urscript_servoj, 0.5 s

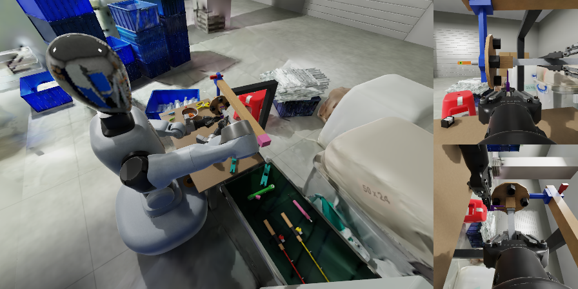R joints -138 -73 63 119 44 -33 71, 523 80 618, 81 59 1, -1 0 100, 18. L joints 75 -50 -6 -121 -30 0 -30, 530 175 545, 99 -14 2, -14 -99 -1, 10. Camera 75 -585 1304, 32 57 -76, 87 -49 0
servoj([-2.4092, -1.2772, 1.1037, 2.0732, 0.7745, -0.5734, 1.2402]) # right
rq_move(210) # right
servoj([1.3079, -0.8707, -0.0976, -2.1162, -0.5186, 0.0056, -0.5157]) # left
rq_move(231) # left

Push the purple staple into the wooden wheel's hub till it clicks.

rq_move(255) # right
servoj([1.3063, -0.8673, -0.1060, -2.1375, -0.5257, 0.0248, -0.5205]) # left
rq_move(255) # left
